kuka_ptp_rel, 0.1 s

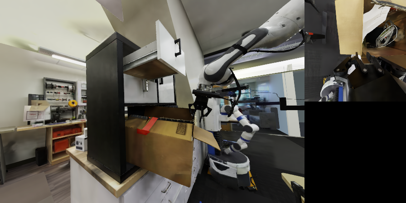R joints 9 -13 -27 -137 7 139 56, 507 -138 271, 26 10 -96, 95 17 28, 39. Camera 380 524 370, 57 -82 5, -82 -57 -5

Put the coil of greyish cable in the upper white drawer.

PTP_REL {A1 0.16, A2 0.50, A3 0.40, A4 -0.55, A5 -0.21, A6 1.10, A7 0.69}
GRIP(38.2)
